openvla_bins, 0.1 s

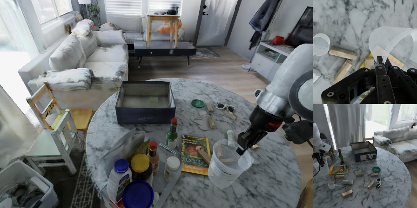R 284 157 506, -23 84 50, -86 7 -51, 5. Camera 586, 5 -79 -61

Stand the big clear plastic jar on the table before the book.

130 133 127 128 128 128 1
